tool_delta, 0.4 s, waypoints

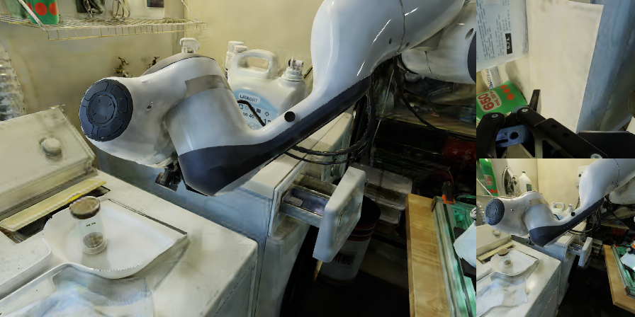R -90 315 577, 14 59 79, -30 79 -54, 87. Camera 373, 2 47 88, 100 -5 0

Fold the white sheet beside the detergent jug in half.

R484509502508496504501
